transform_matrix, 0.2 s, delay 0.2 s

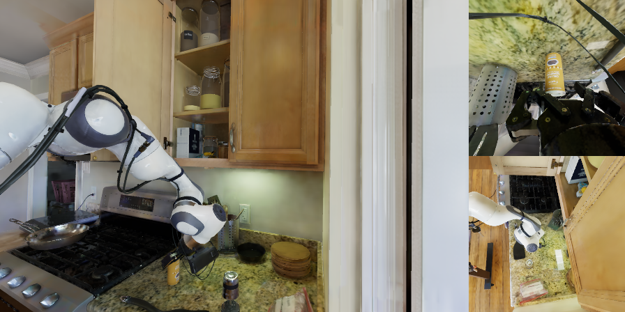R 644 96 89, 8 70 -71, -99 12 0, 79. Camera 48 -461 519, 90 43 1, 43 -90 2
matrix: -0.085 -0.993 0.084 0.644 -0.707 0.120 0.697 0.096 -0.702 0.000 -0.712 0.089; gripper: 0.079

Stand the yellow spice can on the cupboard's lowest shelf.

matrix: -0.098 -0.990 0.100 0.656 -0.702 0.140 0.698 0.097 -0.705 -0.002 -0.709 0.082; gripper: 0.036
